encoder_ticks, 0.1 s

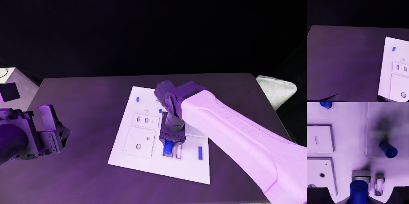R joints 24 120 97 -67 -3 39, 320 -68 64, -2 5 -100, -26 -96 -4, 30. L joints -1 72 72 -43 0 -1, 333 243 231, 73 -1 -68, -1 -100 0, 74. Camera 210 -1 554, 52 -5 -85, -9 -100 0
2320,3416,3152,1284,2011,2490,30,2035,2871,2865,1563,2043,2041,74

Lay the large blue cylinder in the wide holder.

2319,3419,3155,1276,2011,2493,0,2035,2871,2865,1563,2043,2041,74
